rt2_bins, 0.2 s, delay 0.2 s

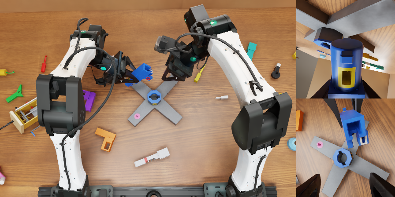R 375 -36 184, -7 55 -83, 92 -28 -26, 58. L 393 71 106, -17 -78 -60, 98 -5 -22, 30. Camera 21 36 913, 34 -1 -94, -2 -100 0

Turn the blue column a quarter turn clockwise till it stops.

0 131 132 128 136 127 133 102 124 123 131 123 130 127 255
